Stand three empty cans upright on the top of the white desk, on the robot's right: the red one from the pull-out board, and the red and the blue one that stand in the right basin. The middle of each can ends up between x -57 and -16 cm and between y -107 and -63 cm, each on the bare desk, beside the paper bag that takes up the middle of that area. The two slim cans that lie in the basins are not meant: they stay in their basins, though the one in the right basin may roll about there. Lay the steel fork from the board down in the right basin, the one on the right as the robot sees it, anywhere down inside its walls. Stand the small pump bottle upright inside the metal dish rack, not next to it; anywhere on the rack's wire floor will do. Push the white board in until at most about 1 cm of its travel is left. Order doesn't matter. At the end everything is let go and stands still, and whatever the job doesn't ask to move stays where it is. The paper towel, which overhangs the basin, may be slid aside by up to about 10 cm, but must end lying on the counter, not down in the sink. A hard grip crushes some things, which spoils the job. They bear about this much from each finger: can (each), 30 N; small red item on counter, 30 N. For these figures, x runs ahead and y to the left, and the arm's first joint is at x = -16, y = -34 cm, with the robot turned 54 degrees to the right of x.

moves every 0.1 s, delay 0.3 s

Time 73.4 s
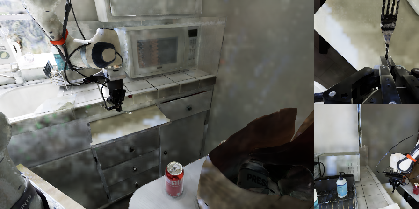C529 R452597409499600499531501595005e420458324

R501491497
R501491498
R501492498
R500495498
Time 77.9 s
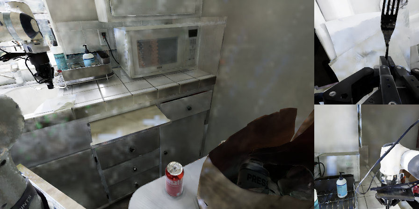C529 R365573429501600502489498599005e403458326

R461509518498496501495
R462511518497496501495
R460513519497495501495
R455515521498495501495
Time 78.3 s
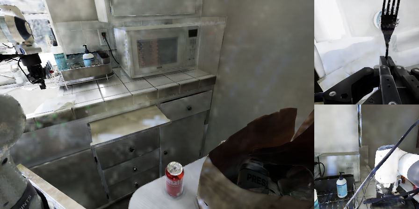C529 R352576433501600502483498599005e400462334

R462513517498496501495
R462517518498496501495
R462519519498496501495
R458522522498495501495
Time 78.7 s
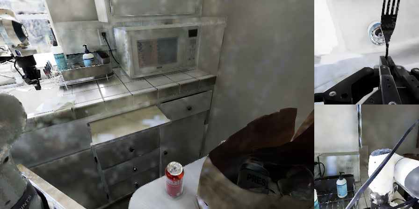C529 R343578437501600502479499598005e397466340

R466518517498496501495
R468524518498498501495
R469528519
R468533522
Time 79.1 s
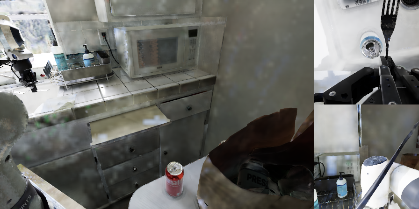C529 R332583441501600502474499597005e393473348

R474528518
R477532519
R479536520
R479540522
